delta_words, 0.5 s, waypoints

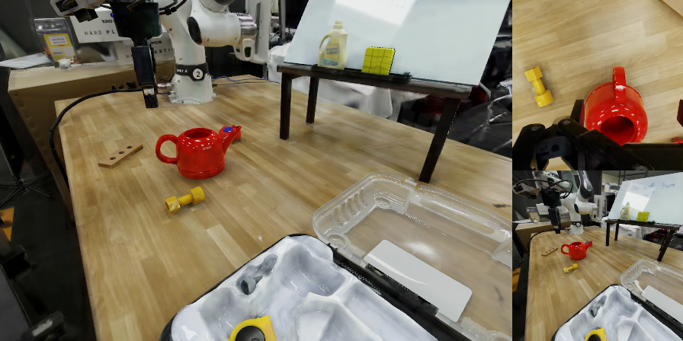R -199 156 526, -1 100 0, -30 0 95, 84. Camera 318, 0 51 86, 100 0 0

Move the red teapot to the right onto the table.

done
